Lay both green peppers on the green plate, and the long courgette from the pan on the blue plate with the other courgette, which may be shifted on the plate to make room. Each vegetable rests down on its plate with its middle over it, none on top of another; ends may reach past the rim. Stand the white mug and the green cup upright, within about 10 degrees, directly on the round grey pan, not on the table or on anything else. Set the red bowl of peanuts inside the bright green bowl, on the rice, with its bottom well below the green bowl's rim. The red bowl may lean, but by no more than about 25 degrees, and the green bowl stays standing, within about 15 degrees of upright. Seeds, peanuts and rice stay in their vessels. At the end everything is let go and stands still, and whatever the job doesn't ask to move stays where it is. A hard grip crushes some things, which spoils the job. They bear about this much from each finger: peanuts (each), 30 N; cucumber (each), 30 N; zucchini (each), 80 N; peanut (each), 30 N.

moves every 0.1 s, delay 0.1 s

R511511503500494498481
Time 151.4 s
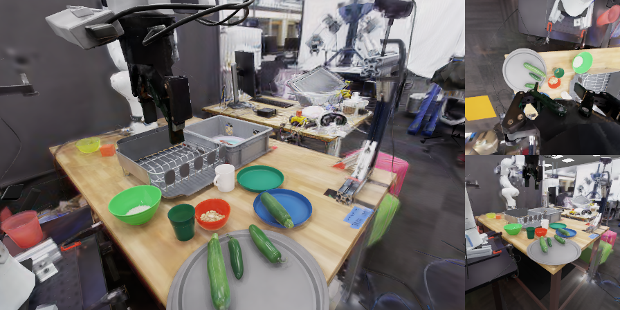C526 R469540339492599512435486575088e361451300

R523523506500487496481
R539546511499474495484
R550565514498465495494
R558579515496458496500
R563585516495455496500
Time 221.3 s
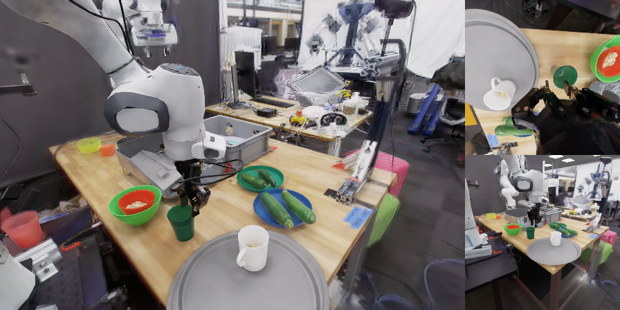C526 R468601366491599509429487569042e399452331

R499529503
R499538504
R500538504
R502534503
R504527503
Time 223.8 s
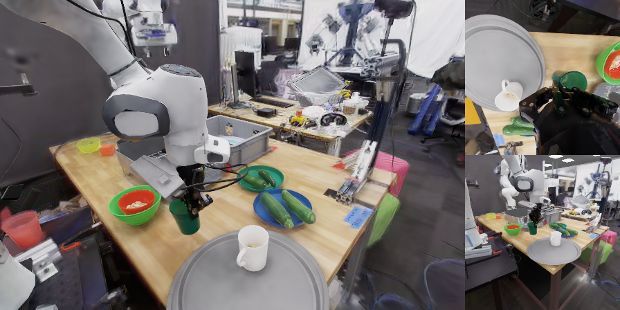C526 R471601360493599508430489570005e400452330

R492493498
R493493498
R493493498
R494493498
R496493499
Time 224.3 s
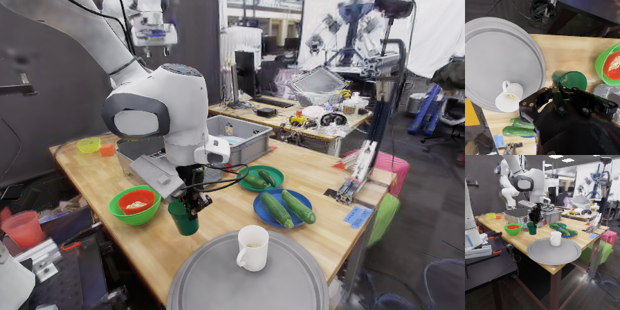C526 R470601359491599508429488570005e399451329

R497495500
R497498500
R498500501
R498502501
R500502501
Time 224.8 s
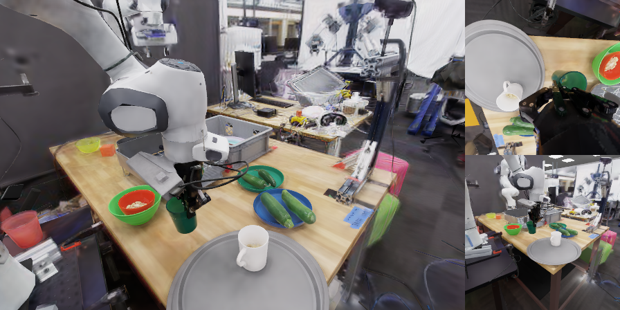C526 R469599358491599508429487570005e397451328

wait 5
R502501500
R502501499
R502501500
R502501500
hold
hold
hold
R507502489
R513504478
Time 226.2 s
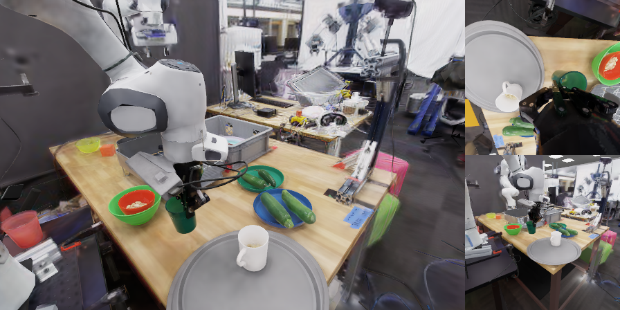C526 R469599359490599508429487570005e397451328

R525506456
R535509438
R542511423
R545512418
R540518427
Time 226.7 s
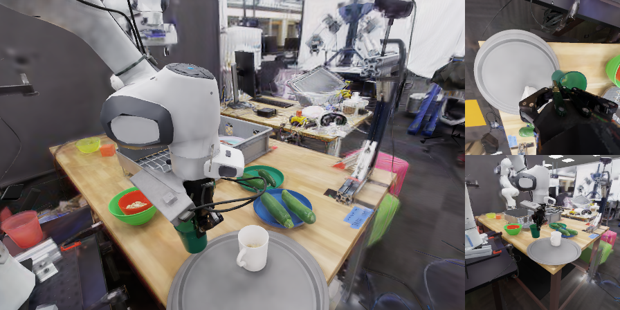C526 R477600344492599508430489571005e401452327

R535524439502498502495
R528529461502497501495
R524532478502497500495
R517530492502497500495
R512526499
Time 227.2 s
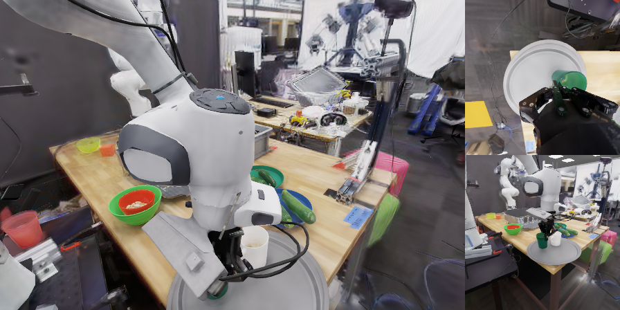C526 R490608320493600507430490571005e415458328

R508520501
R506514501
R501508501502499501495
R495506501502499502495
R495506501502499502495
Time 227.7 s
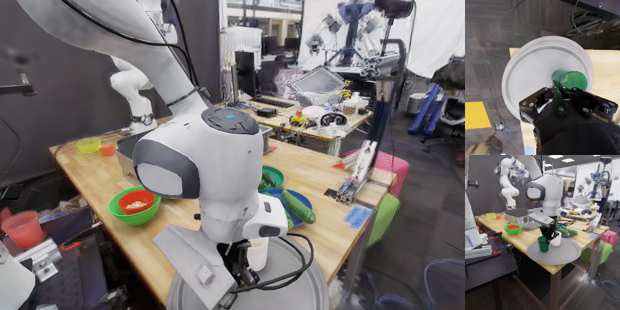C526 R492613320493600507430490570005e420461330

R495506501502499502495
R495506501502499502495
R495506501502499502495
R495506501502499502535
R495506501502499502535
R495506501502499502533
R498502501502500501523
R502498501501500500514
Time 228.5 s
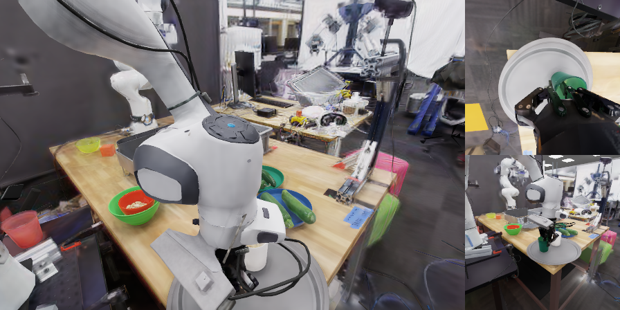C526 R490615320491599507429488570026e421462330

R504495501
R504494502
R502495501
R500496501
R499497500
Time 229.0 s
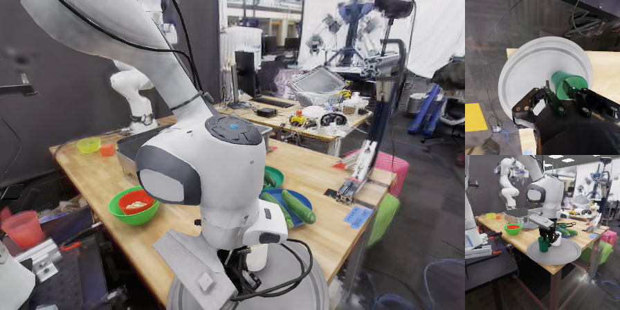C526 R491615320491599508429488570040e422462330

R499497500
R499497500
R499497500
R498498500
R498499499
R498500499
R497501499
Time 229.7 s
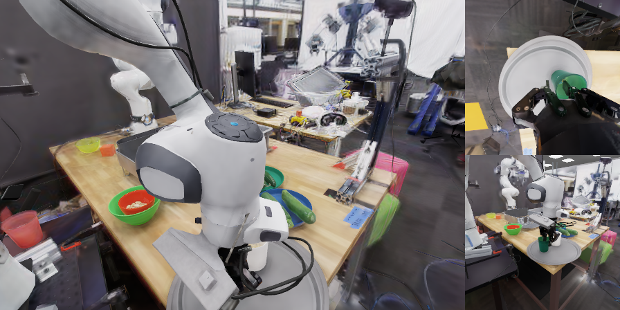C526 R491614320491599509429488570040e421462330

R497501500
R498500500
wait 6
R498487498500500501500
R496473497500500502500
R498446496500500502540
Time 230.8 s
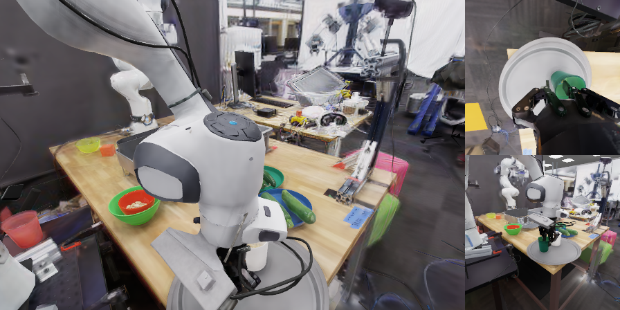C526 R491614320491599508429488569040e421461330

R501424496501501501540
R506423498502501499540
R510431499502502497536
R508456501502502498526
R505479501501501499516
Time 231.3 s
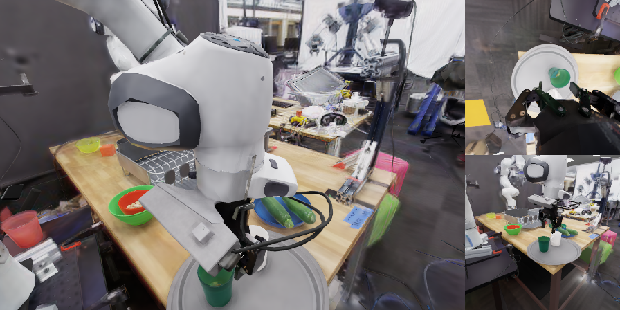C526 R492592318490599508429488569071e406453323

R503495502500501501507
R502502501
R502503500
R503503500
R504503499
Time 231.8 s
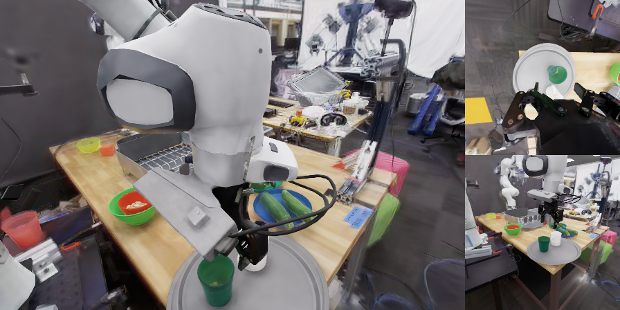C526 R492586318492599510429487569088e402451320

R504503499
R504502499
R504500499
R503500500
R502499500
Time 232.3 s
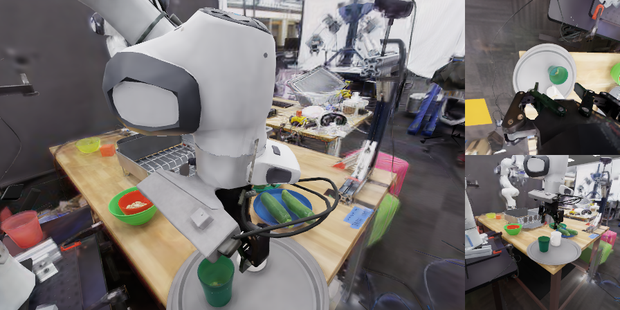C526 R493587318491599509430487570088e403452321

hold
hold
hold
hold
hold
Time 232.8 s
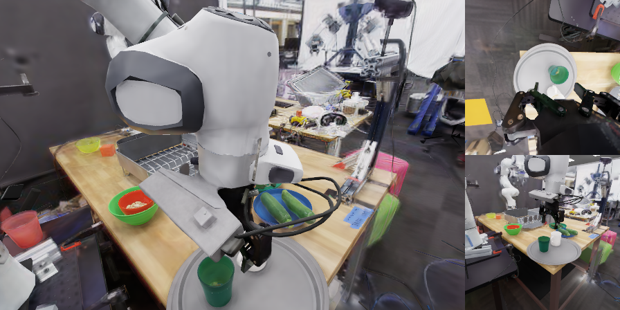C526 R493587318491599509430487570088e403452321

hold
hold
hold
hold
hold
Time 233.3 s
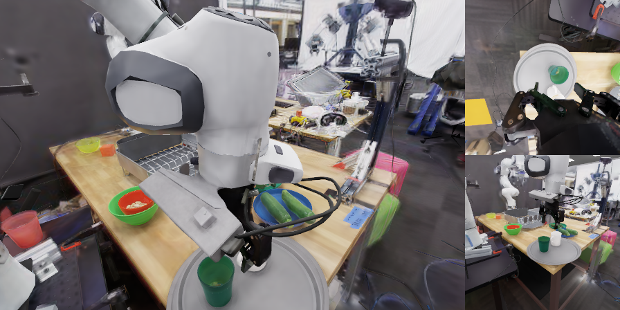C526 R493587318491599509430487570088e403452321

hold
hold
hold
hold
hold
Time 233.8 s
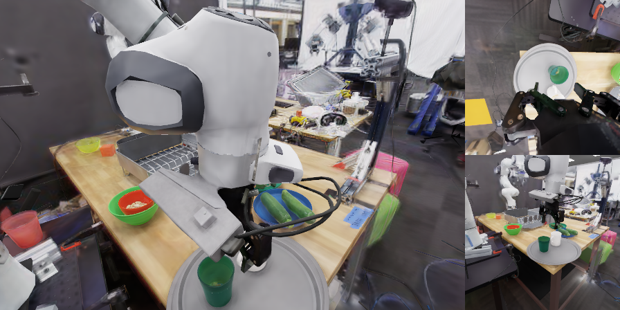C526 R493587318491599509430487570088e403452321

done
